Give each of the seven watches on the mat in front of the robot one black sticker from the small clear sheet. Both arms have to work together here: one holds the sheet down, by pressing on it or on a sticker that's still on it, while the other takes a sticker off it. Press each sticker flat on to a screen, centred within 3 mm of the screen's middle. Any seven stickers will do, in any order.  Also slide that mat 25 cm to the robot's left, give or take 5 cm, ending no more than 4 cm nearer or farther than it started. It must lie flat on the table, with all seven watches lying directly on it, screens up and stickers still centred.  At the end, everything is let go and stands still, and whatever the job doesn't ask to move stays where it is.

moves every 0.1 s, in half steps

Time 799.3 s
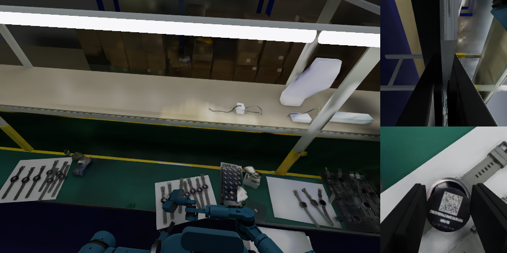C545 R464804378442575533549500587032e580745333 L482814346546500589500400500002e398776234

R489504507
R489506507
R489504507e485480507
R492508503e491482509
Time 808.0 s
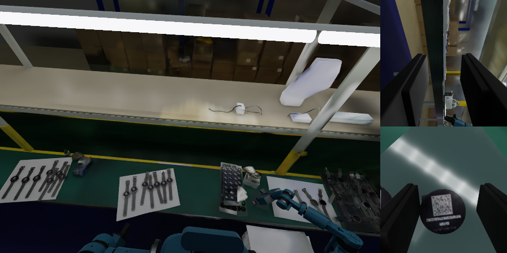C545 R633813388484594531587499549042e689731303 L411814342540500592499400500025e352752241

hold
hold
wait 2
R500488500
R500476500
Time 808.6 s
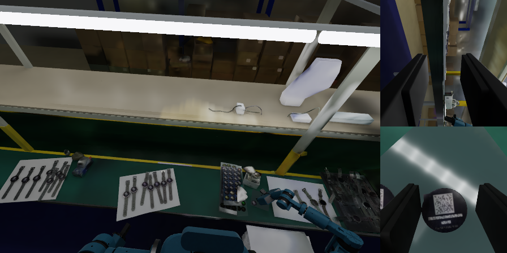C545 R633812387484594530587499549042e689730303 L411814342540500592499400500025e352752241

R504466500
R506460499
R512450501
R518440500
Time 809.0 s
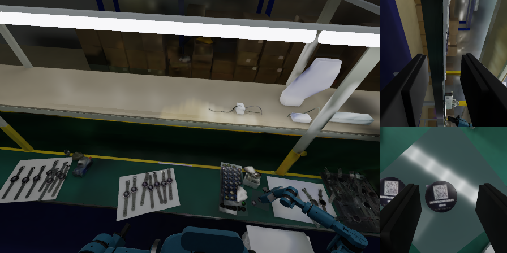C545 R635803386484594530587500549042e691726303 L411814342540500592499400500025e352752241

R516450501
R510466501
R504484502e498506498
R502496502e496512500
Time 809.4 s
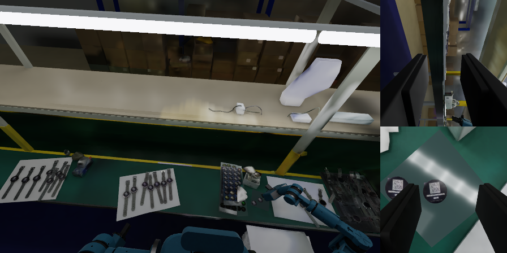C545 R637796387483594531587500549042e693724302 L411814342540500592499400500025e352752241

hold
hold
hold
hold
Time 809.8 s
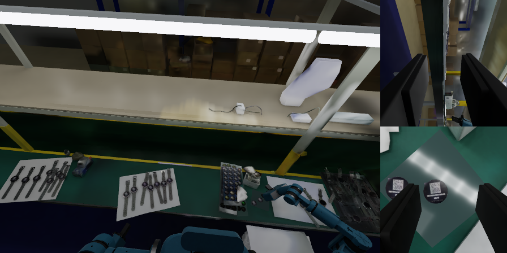C545 R637796387483594531587500549042e692725302 L411814342540500592499400500025e352752241

hold
hold
hold
hold
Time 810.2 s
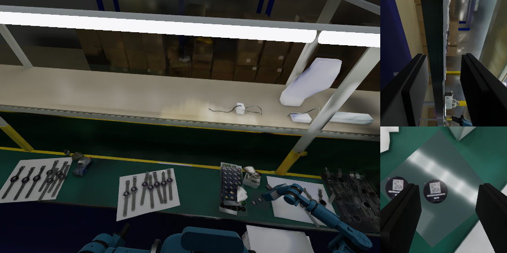C545 R637796387483594531587500549042e692725302 L411814342540500592499400500025e352752241

hold
hold
hold
hold
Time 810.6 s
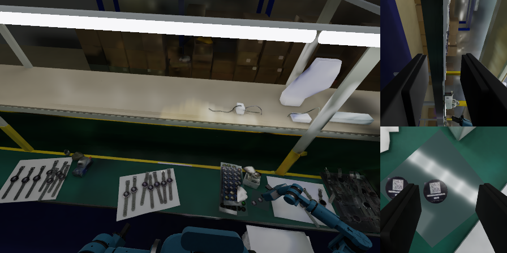C545 R637796387483594531587500549042e692725302 L411814342540500592499400500025e352752241

done
